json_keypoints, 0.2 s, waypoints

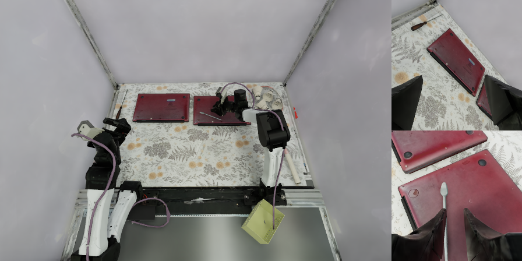R 487 -78 84, 45 83 -34, 88 -47 2, 24. L 220 344 314, 90 38 -22, 43 -66 61, 87. Camera -185 6 982, 50 2 -86, 0 -100 -2
{"right": {"points": [434.0, -177.0, 124.6, 468.0, -67.3, 83.5, 506.9, -87.9, 84.1]}, "left": {"points": [111.8, 299.2, 340.5, 242.6, 308.8, 346.7, 196.8, 379.8, 281.1]}}

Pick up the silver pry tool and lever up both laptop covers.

{"right": {"points": [426.3, -175.0, 106.0, 454.3, -63.8, 64.3, 493.8, -82.3, 64.2]}, "left": {"points": [111.7, 299.2, 340.6, 242.6, 308.9, 346.9, 196.8, 379.8, 281.3]}}
